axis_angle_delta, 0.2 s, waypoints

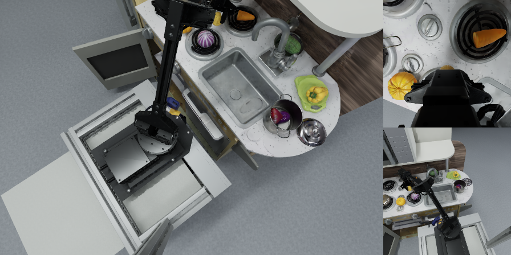R 375 233 132, -1 0 -100, 50 -87 0, 29. Camera -4 -153 675, 16 22 -96, 81 -58 0

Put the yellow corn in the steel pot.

position: -1.4 -3.2 1.3; rotation: -0.03 -0.07 1.00 4.4; gripper: 0.0
